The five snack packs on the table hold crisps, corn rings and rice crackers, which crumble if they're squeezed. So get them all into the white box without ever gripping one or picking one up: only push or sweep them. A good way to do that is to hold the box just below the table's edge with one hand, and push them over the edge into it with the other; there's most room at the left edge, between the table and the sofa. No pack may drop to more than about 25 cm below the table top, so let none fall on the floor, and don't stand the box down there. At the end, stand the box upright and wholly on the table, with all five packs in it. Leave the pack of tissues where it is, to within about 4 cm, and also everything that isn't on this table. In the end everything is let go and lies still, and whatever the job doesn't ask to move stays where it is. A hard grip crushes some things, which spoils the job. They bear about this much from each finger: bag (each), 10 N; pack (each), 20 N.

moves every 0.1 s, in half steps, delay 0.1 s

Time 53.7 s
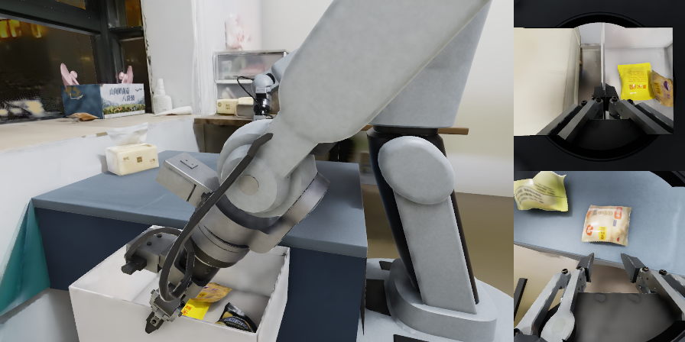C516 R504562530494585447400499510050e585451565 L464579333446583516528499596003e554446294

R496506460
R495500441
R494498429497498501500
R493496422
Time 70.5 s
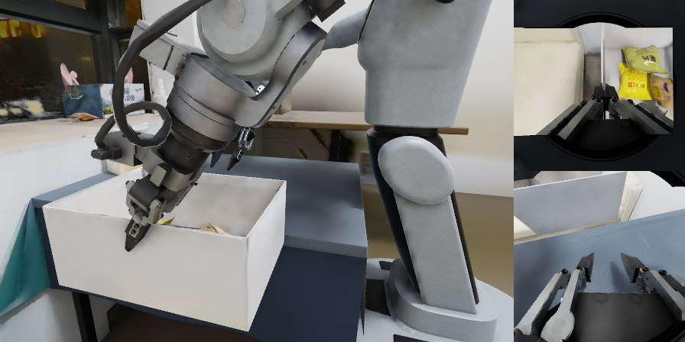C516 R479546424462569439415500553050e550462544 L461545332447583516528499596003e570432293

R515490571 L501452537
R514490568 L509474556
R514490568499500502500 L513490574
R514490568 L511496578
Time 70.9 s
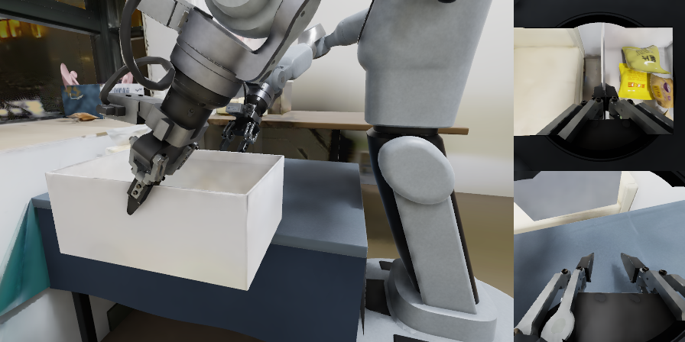C516 R482544438461569438415500553050e560458553 L461536339446583515527500596003e571429293

R515490571 L512500576
R513488570 L511500578e469512500
R513488570499502502500 L511500578e466514500
R513488570e565496527 L514502577
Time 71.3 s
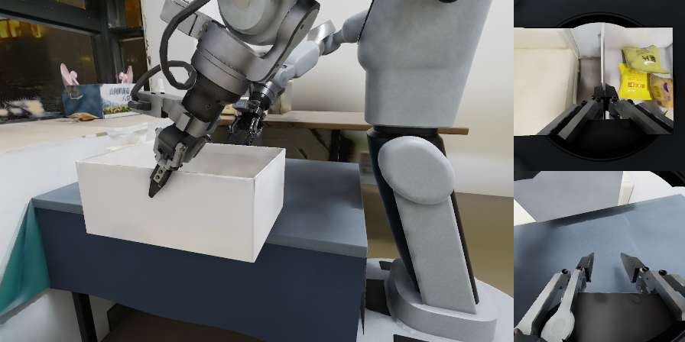C516 R485542450461568438415500553050e570454559 L462536351446583515527500596003e567432293

R515490571e566498525 L515502575
R513488570497500501500 L513500574
R512488569 L513500574
R509490574 L512498576
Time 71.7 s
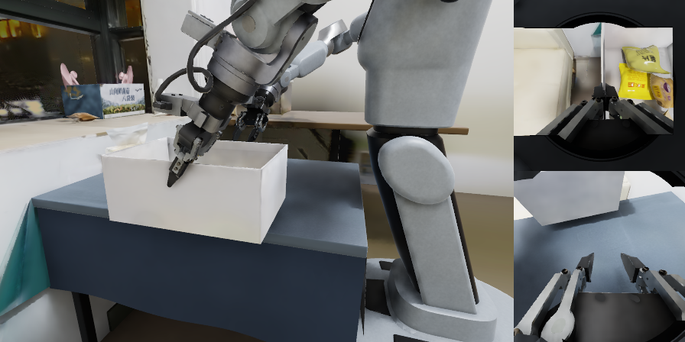C516 R489540466461567437415500553050e583453564 L465537367446583515527500596003e560440293

R504494545 L512498576
R498498517 L511498575
L512498574
L512498574
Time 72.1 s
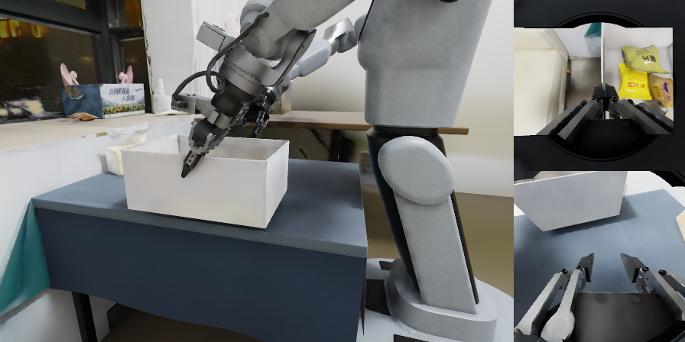C516 R490539473460567437416500554050e589451566 L468538381446583515527500596003e551449295

L507498547
L506500541
L503502538
L507504547
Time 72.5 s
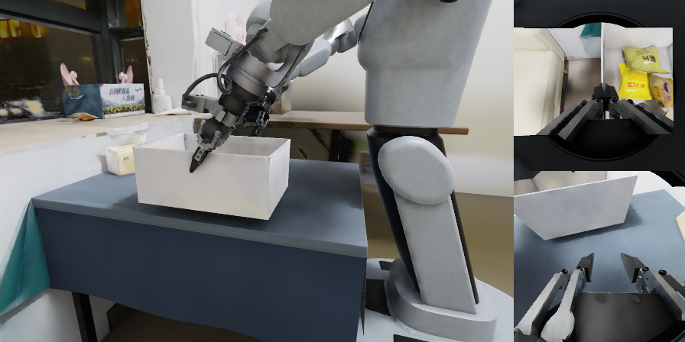C516 R490539473460567437415500553050e589451566 L469538390446583515527500596003e544458297

L504512527e485536512
L503520513e494526508
L501522503
L499518502
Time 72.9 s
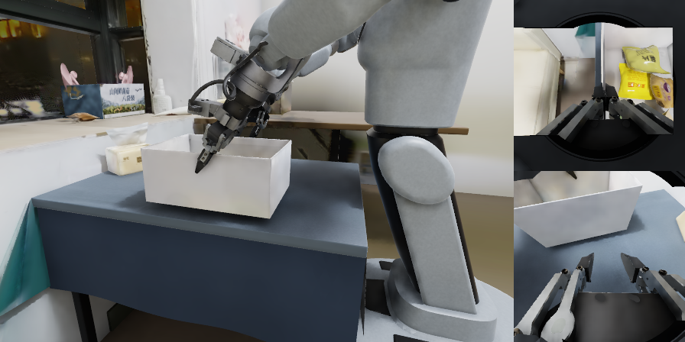C516 R490539473460567437415500553050e589451566 L470541395446583516528499596003e540464300

L500516504
L501516503
L499516502
L500516500
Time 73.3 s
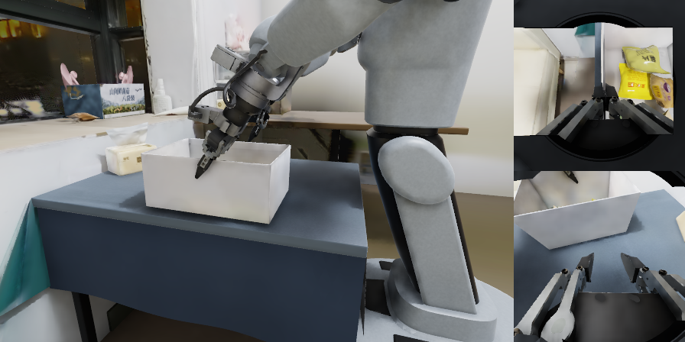C516 R490539473460567437415500553050e589451566 L470544396446583516528499596003e540465300

L500510500
L502506501
L503506499
L503506499
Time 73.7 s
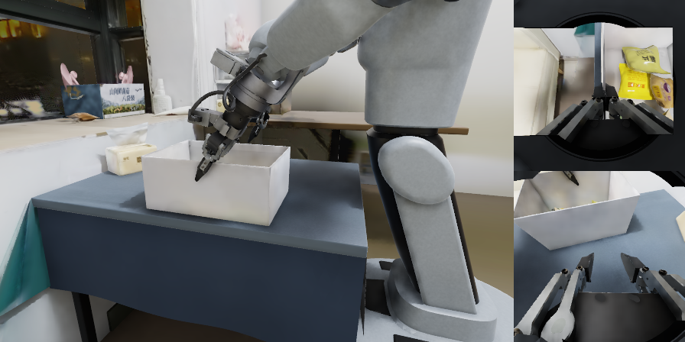C516 R490539473460567437415500553050e589451566 L470545396446583516528499596003e540466301

L501504498
L503504499
L503504499
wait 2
L502502501499500497540
L502502501499500497540
L498498499500500500539
L496496498500500500520
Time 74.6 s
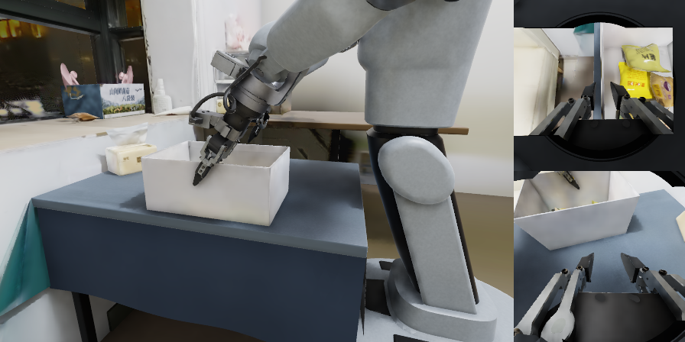C516 R490539473460567437415500553050e589451566 L470546396447583516528499596035e540466301

L496498498500500500508
hold
hold
hold
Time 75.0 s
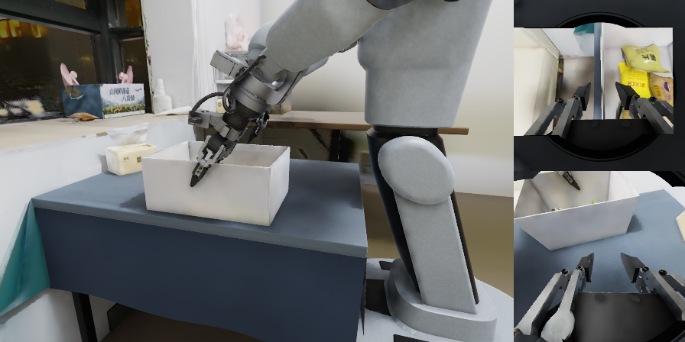C516 R490539473460567437415500553050e589451566 L470546396447583516528499596049e540466301

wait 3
L505480498
L511462497
L513448500
L515446501
L515444501
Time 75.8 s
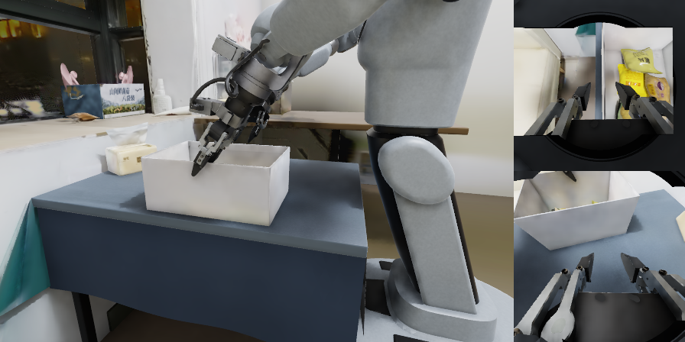C516 R490539473460567437415500553050e589451566 L472538395447583516528499596049e541462299

L514444498
L514448498
L514450498
L508472502
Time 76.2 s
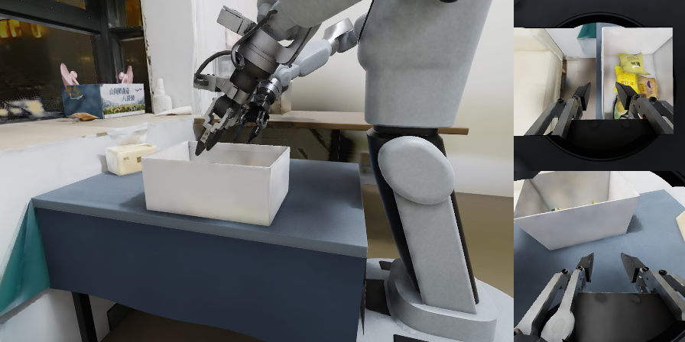C516 R490539473460567437415500553050e589451566 L474528394447583516528499596049e543458298

L503490504
hold
hold
hold
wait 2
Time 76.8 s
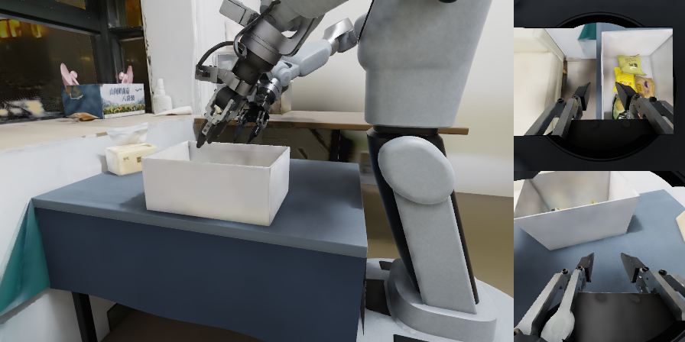C516 R490539473460567437415500553050e589451566 L475525394447583516528499596049e544457297

hold
hold
hold
hold
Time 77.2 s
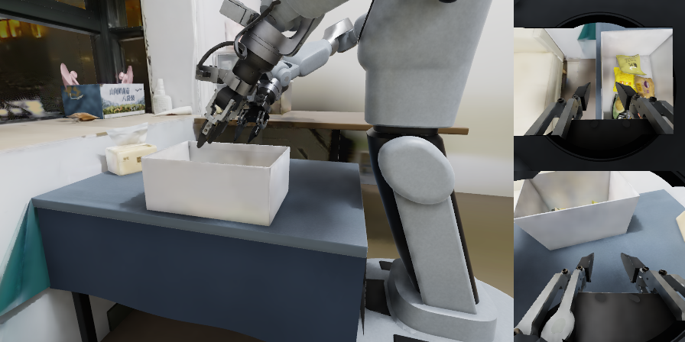C516 R490539473460567437415500553050e589451566 L475525394447583516528499596049e544457297

hold
hold
hold
hold
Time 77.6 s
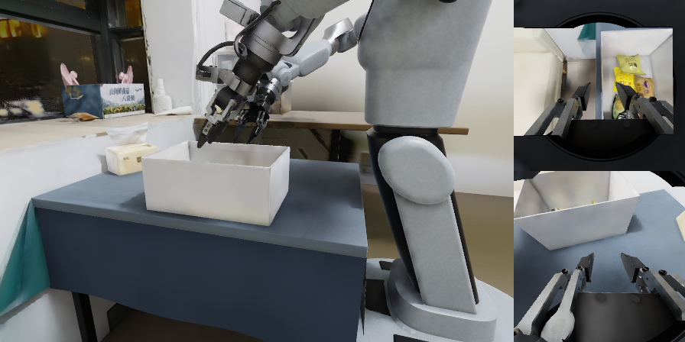C516 R490539473460567437415500553050e589451566 L475525394447583516528499596049e544457297

hold
hold
hold
hold
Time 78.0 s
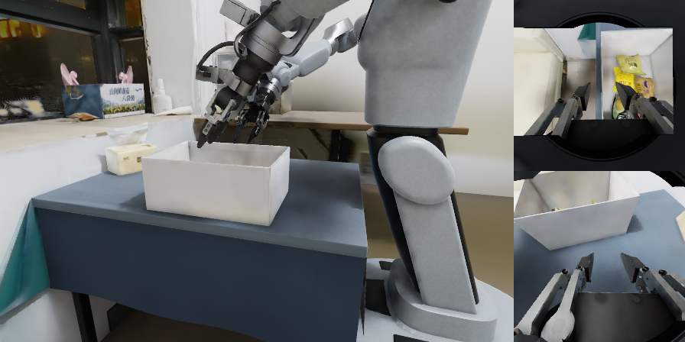C516 R490539473460567437415500553050e589451566 L475525394447583516528499596049e544457297

done
